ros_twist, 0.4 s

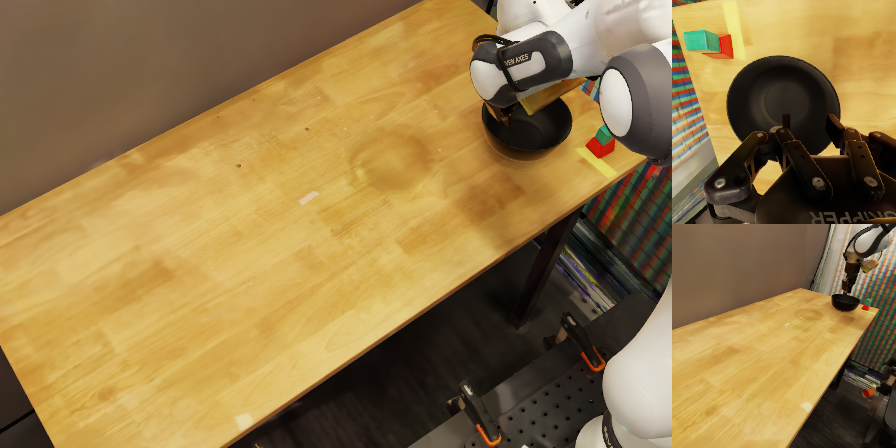R 568 -235 112, 0 -19 -98, 1 98 -19, 42. Camera -84 556 1181, 48 -29 -83, -52 -86 0

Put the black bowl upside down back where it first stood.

twist: {linear: {x: 0.029, y: 0.057, z: -0.017}, angular: {x: -0.08, y: 0.00, z: -0.02}}
gripper: {position: 0.042}
